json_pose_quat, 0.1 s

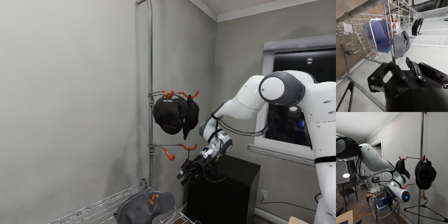R 553 64 64, 27 82 -50, 16 47 87, 44. Camera 69 654 537, 70 -70 -16, -71 -71 2
{"arm": {"position": [0.553, 0.064, 0.064], "rotation": [0.079, 0.139, 0.855, 0.494], "gripper": 0.044}}

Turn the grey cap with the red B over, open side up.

{"arm": {"position": [0.553, 0.065, 0.061], "rotation": [0.080, 0.138, 0.851, 0.500]}}
